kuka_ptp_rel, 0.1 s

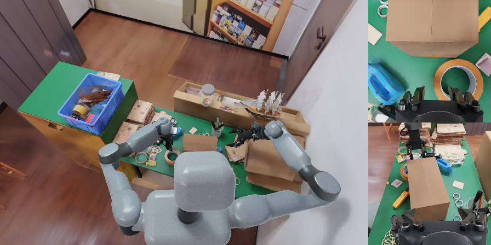R joints 27 10 -72 92 49 -13 -58, 476 -277 252, 20 64 -74, 95 -31 0, 89. L joints -6 -63 58 -72 -2 35 65, 513 75 71, -2 -17 -99, -99 10 0, 49. Camera -136 20 1485, 51 -2 -86, -3 -100 1

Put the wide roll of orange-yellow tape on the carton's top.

L: PTP_REL {A1 0.21, A2 -0.15, A3 0.06, A4 0.24, A5 -0.01, A6 -0.13, A7 -0.33}
L: GRIP(49.6)
